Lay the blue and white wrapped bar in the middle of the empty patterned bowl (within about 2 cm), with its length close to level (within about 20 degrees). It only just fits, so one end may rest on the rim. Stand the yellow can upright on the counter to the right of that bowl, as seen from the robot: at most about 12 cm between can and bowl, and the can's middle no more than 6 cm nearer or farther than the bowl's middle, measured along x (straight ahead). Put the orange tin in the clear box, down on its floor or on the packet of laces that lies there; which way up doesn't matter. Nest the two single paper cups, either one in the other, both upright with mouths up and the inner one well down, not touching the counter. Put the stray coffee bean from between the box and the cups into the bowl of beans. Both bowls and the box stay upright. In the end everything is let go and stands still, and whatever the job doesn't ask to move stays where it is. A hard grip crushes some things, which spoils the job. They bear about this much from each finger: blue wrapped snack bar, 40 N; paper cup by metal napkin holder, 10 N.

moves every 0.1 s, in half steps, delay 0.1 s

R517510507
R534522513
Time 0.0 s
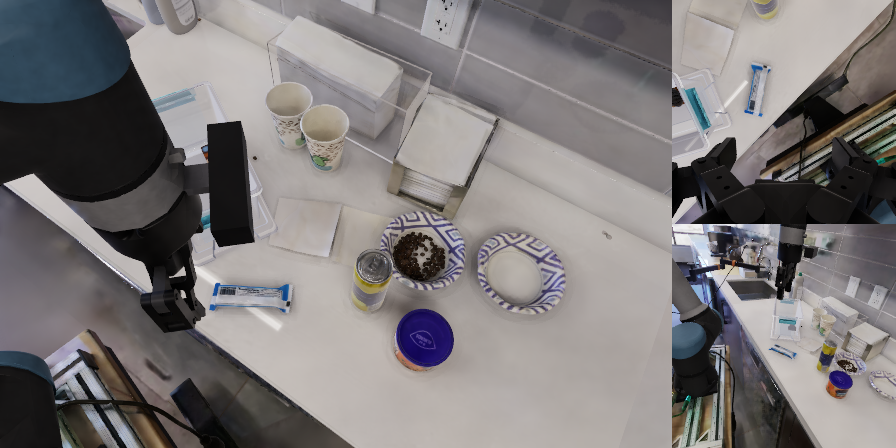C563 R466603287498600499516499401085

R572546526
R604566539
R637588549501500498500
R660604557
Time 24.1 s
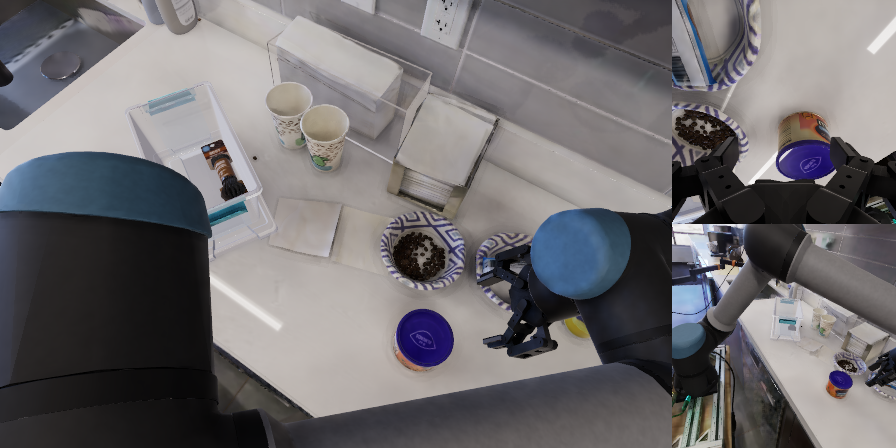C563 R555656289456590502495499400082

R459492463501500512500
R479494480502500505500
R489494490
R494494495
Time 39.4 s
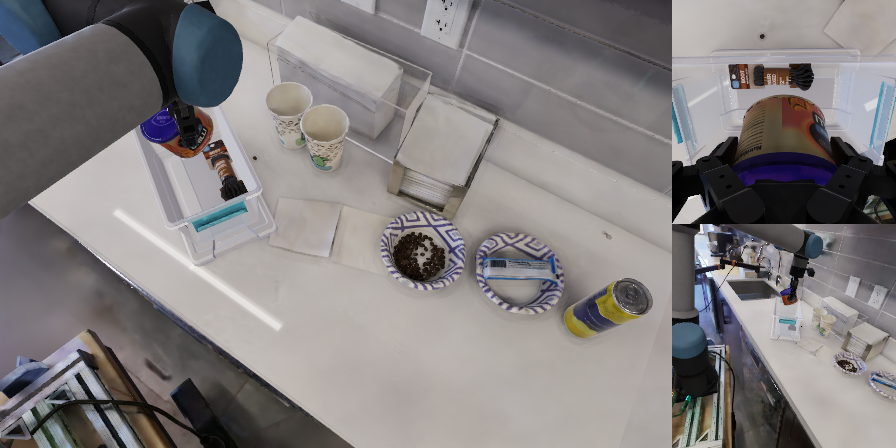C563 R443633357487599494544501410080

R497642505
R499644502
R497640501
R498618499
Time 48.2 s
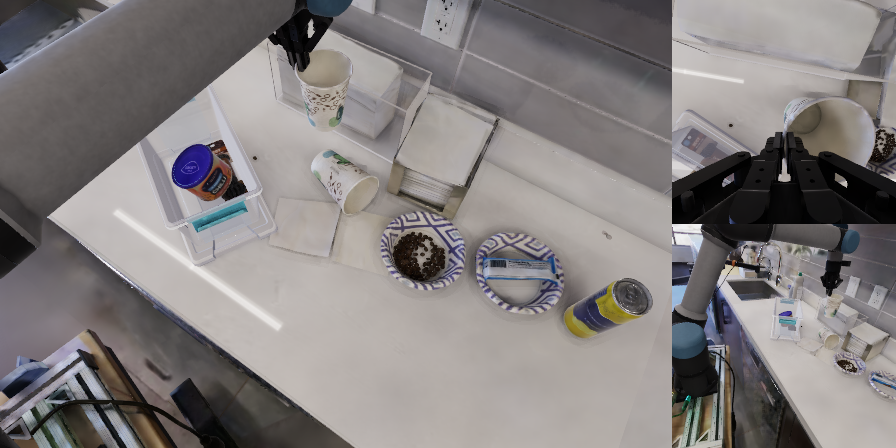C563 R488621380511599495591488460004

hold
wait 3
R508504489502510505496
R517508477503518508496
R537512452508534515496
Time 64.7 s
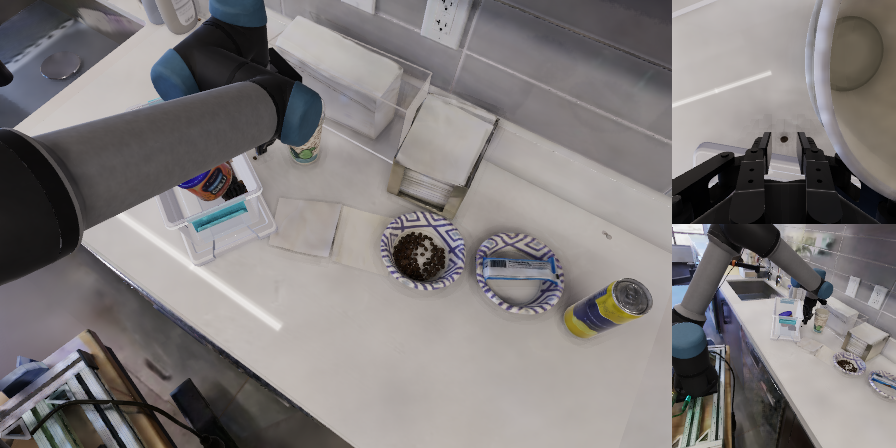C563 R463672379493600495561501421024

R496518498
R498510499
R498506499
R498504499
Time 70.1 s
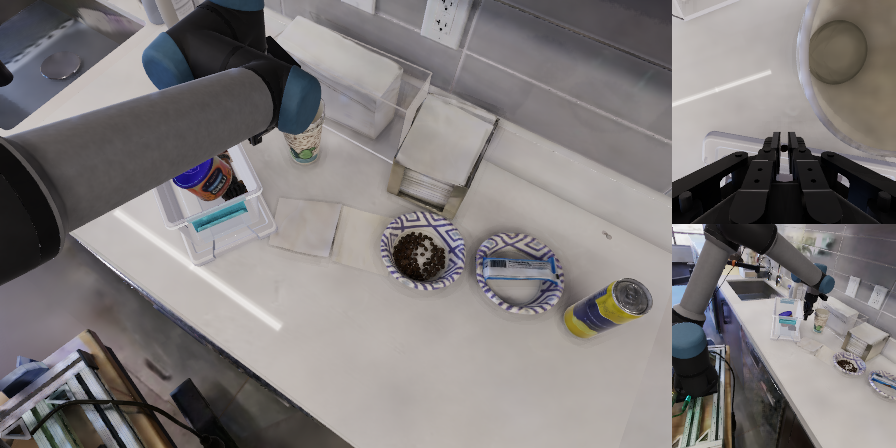C563 R463662378493600495561500421007

R545330462502500496493
R576374433503500495493
R601412411505500496493
R634454387505500496493
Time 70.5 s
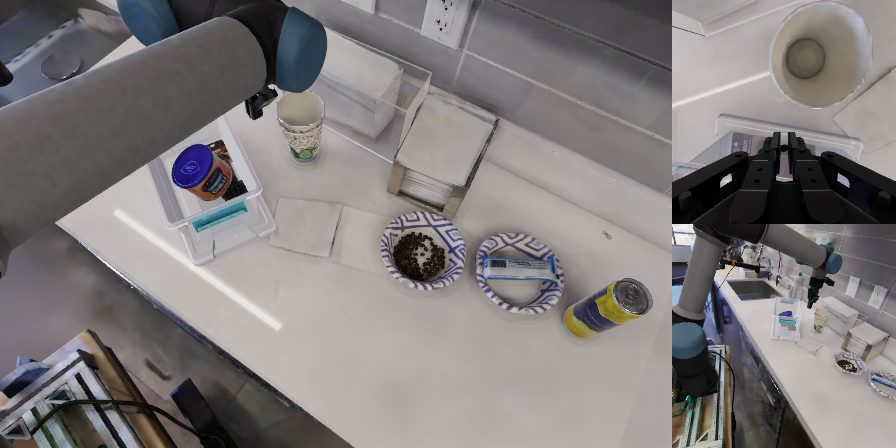C563 R468642374494600496561500421007

R658486371
R674514363503500495493
R684534360
R691548361503500495493
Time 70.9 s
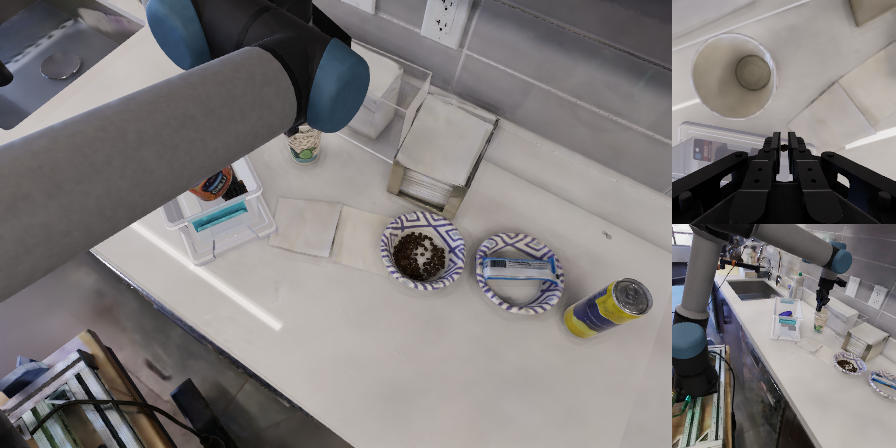C563 R486638360496600497561501421007

R693560364
R695566365503500495493
R697570366
R689572371502500496493
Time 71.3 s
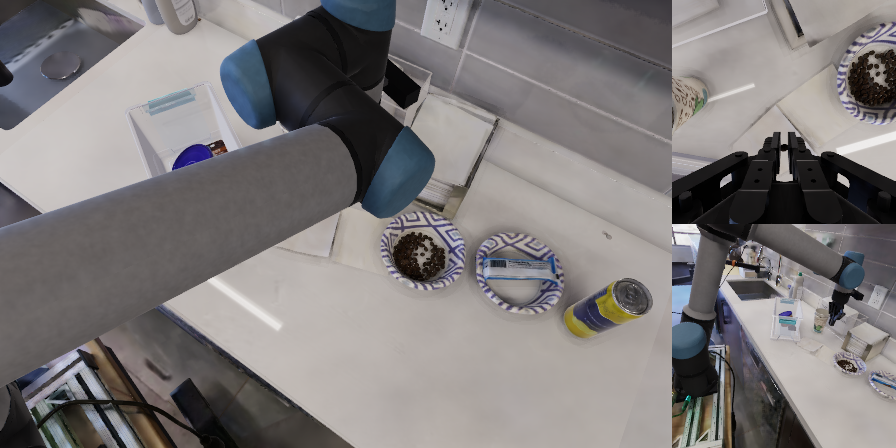C563 R509644344498600499561500421007

R682574377
R654586396502500496493
R630600412
R591614439
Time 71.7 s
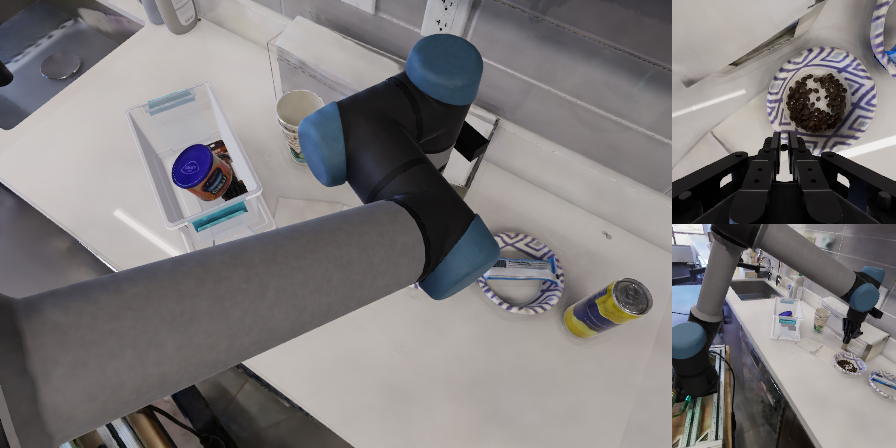C563 R531653329499600500561500421007

R559628461
R533618476
R517604489
R508574493
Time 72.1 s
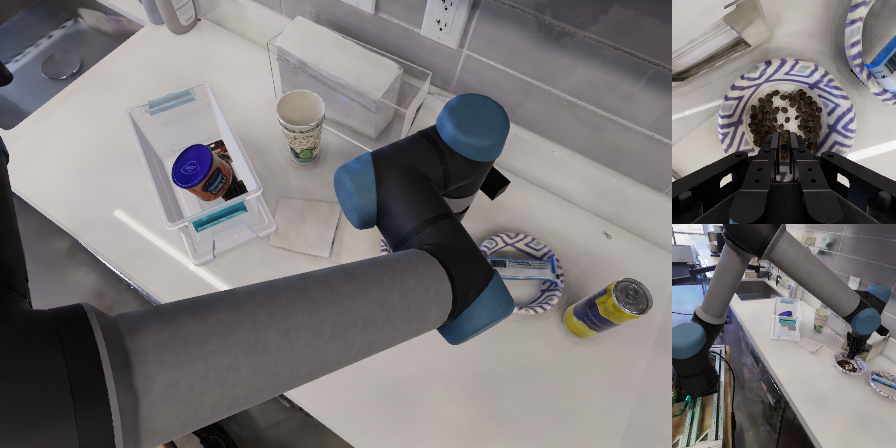C563 R540666323500600500561500421007

R502548496
R501530498
R501518498
R500512500
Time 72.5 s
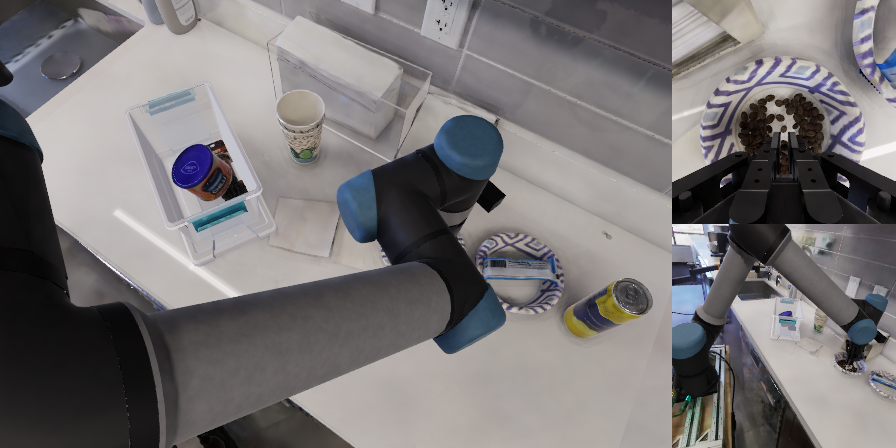C563 R540672323500600500561500421007

R500510500
R498508499
R498506499
hold
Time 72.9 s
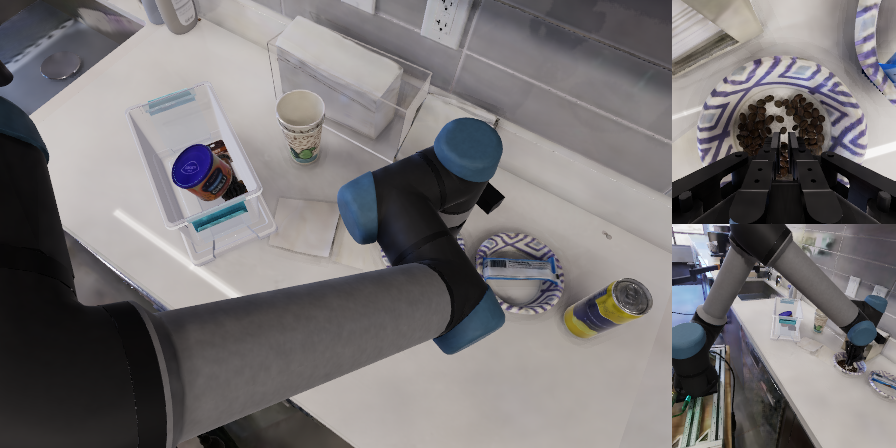C563 R540674323500600500561500421007

hold
hold
hold
hold
R500498500502500501514
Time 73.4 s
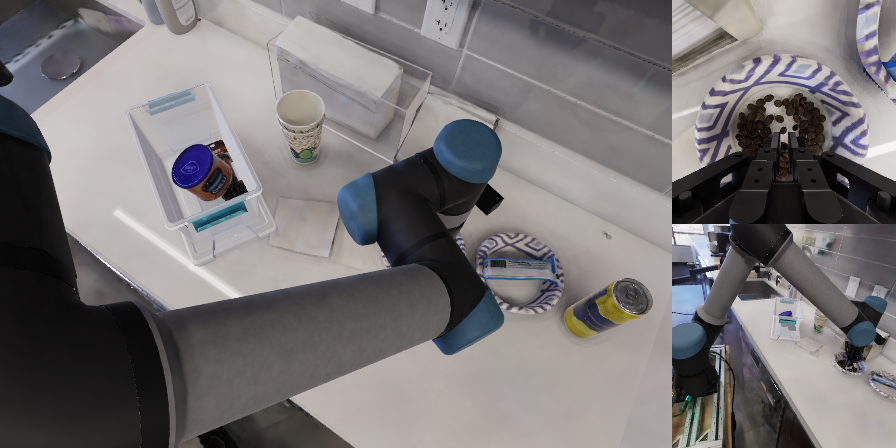C563 R540674323500600500561500421007

R502498501502500501513
R502498501502500501513
R500498500500500500513
R500498500500500500505
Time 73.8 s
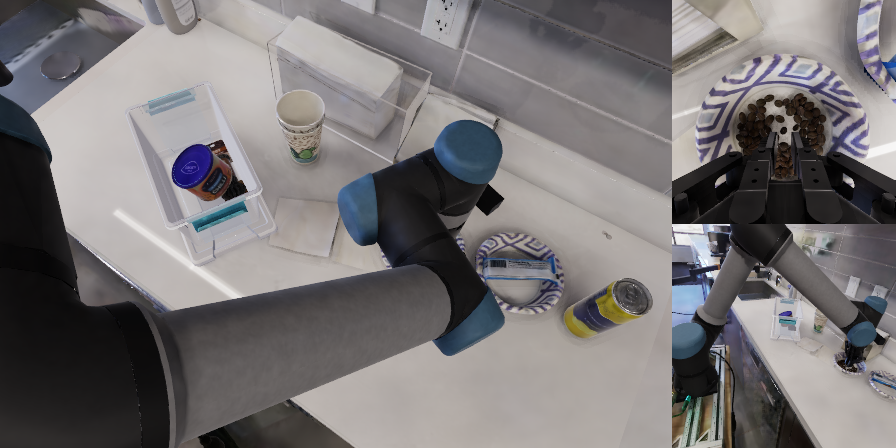C563 R540674323500600500561500421017

hold
hold
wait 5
R502480501500500500505
R502462501500500500505
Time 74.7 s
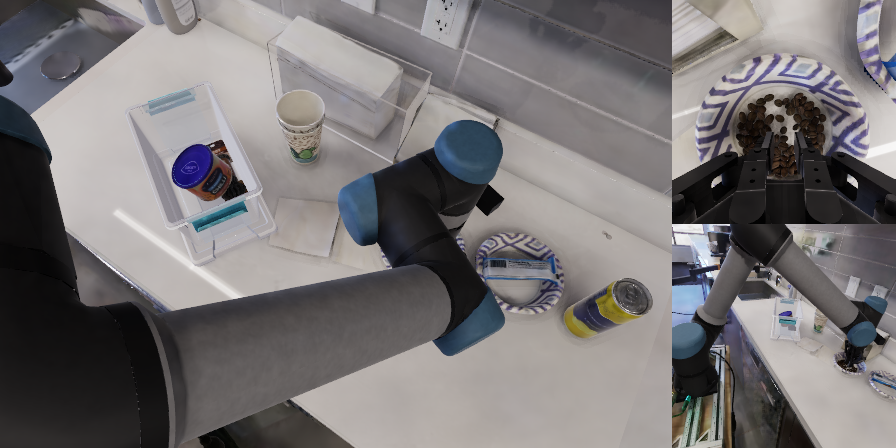C563 R540674323499600500561500421020

R502426501500500500516
R500394500500500500516
R500370500500500500522
R500356500500500500521
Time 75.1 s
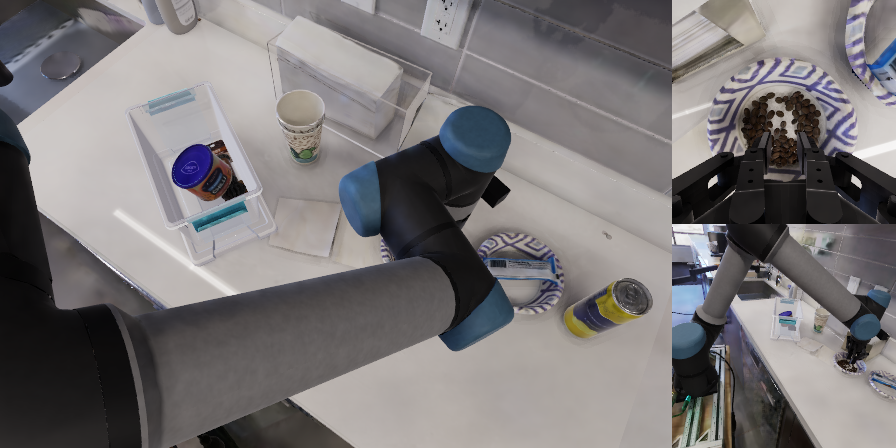C563 R540666323500600500561500421029

R500370500500500500517
R498388499500500500514
R498424499500500500506
R498454499
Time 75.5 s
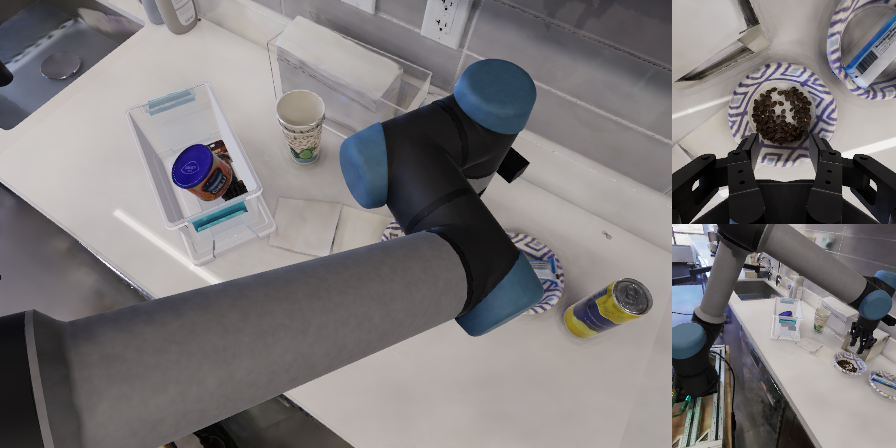C563 R541651323500600500561500421047

R500476500
R500488500
R500496500
hold
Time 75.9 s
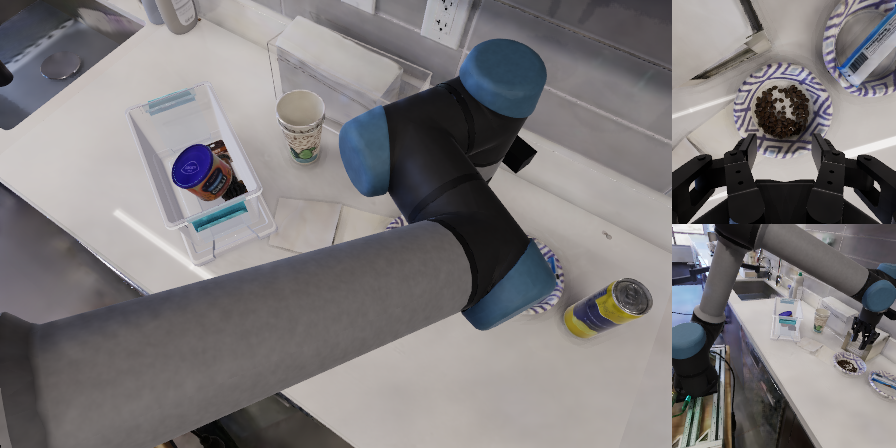C563 R540646323500600500561500421050

hold
R500504500
R500504500
R500504500
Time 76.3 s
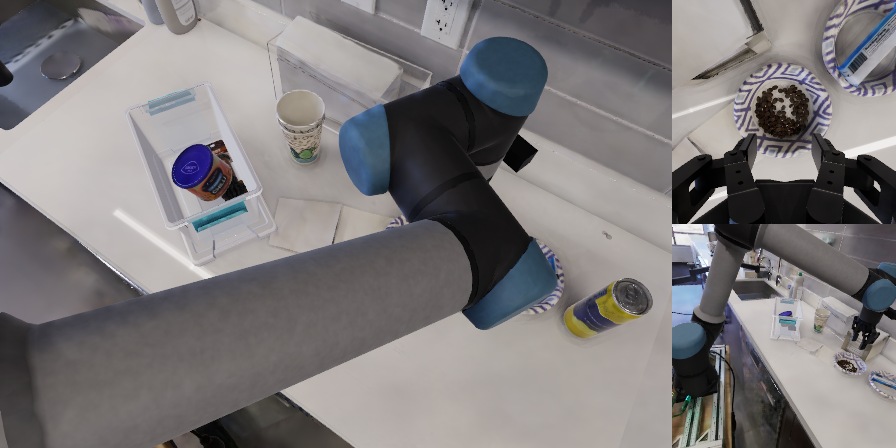C563 R540646323500600500561500421050

R500504500
R500504500
R498504499
R498504499
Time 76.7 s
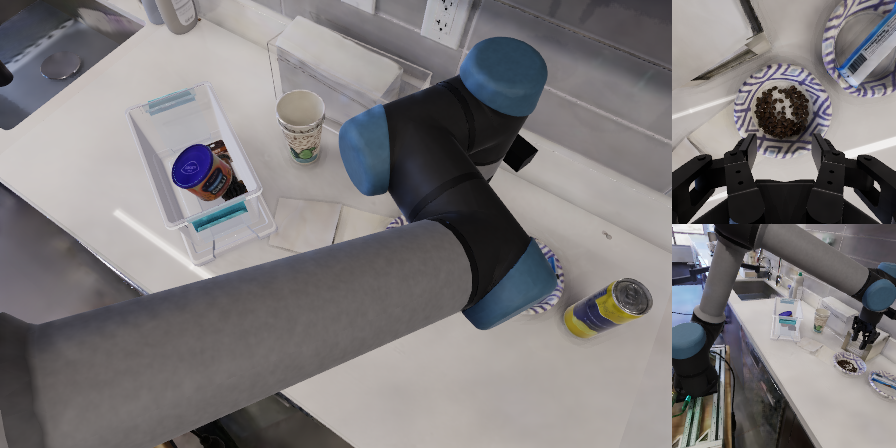C563 R541646323500600500561500421050

R498504499
hold
hold
hold
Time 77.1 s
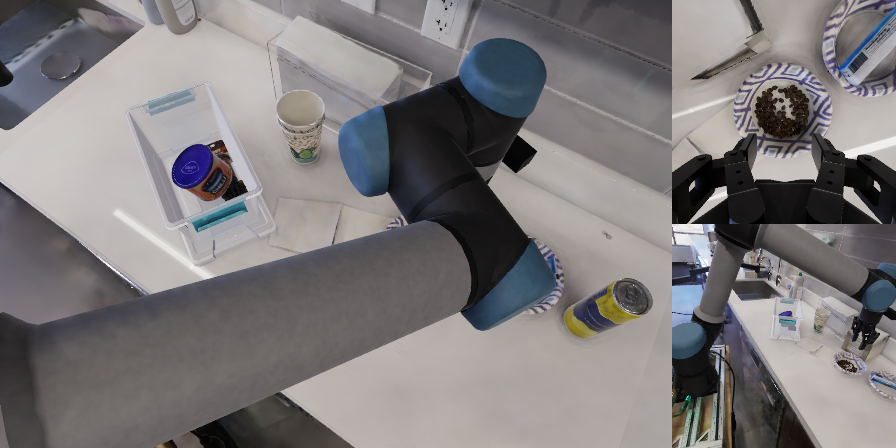C563 R540646323500600500561500421050

hold
hold
hold
hold
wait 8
done
